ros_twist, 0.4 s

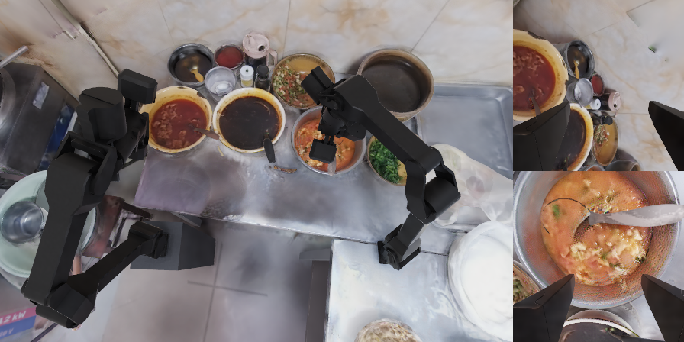R 308 -131 147, 10 -6 -99, -96 26 -12, 59. L 280 292 344, 85 -3 -52, 48 -34 81, 69. Camera -31 53 883, 29 0 -96, 3 -100 1

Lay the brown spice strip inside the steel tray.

right_twist: {linear: {x: -0.100, y: 0.146, z: -0.034}, angular: {x: -0.09, y: 0.10, z: 0.37}}
right_gripper: {position: 0.061}
left_twist: {linear: {x: 0.000, y: 0.000, z: 0.000}, angular: {x: 0.00, y: 0.00, z: 0.00}}
left_gripper: {position: 0.070}
